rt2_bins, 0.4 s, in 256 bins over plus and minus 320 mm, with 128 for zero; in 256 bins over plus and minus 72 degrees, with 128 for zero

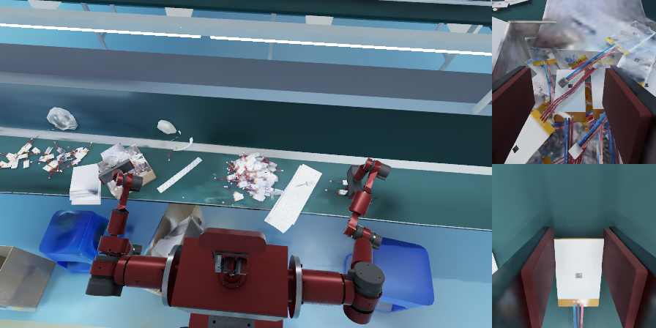R 566 -560 12, 0 0 -100, -100 6 0, 27. L 547 692 132, 57 52 -63, 67 -74 0, 41. Camera -136 -41 1335, 53 3 -84, 8 -100 1

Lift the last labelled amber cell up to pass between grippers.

0 128 128 136 128 128 128 194 128 128 128 128 128 128 139
